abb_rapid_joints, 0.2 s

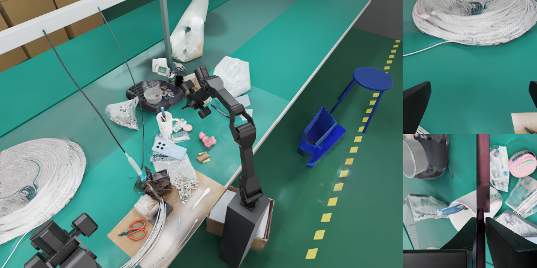R joints -27 112 109 -53 -20 76, 470 -460 198, 62 7 -78, -78 14 -60, 6. L joints 0 70 74 -44 1 1, 355 289 274, 77 -1 -64, -2 -100 0, 86. Camera -142 250 1052, 39 -53 -75, -80 -60 0
T_ROB_R: MoveAbsJ [-26.9,112.4,108.9,-53.0,-20.3,76.1], vmax, fine, tool0;
T_ROB_R: g_MoveTo 5.9;
T_ROB_L: MoveAbsJ [0.2,70.1,74.1,-43.7,1.0,0.8], vmax, fine, tool0;
T_ROB_L: g_MoveTo 85.8;

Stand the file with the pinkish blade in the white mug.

T_ROB_R: MoveAbsJ [-23.3,114.0,114.1,-49.3,-21.4,105.6], vmax, fine, tool0;
T_ROB_R: g_MoveTo 0.0;
T_ROB_L: g_MoveTo 85.9;
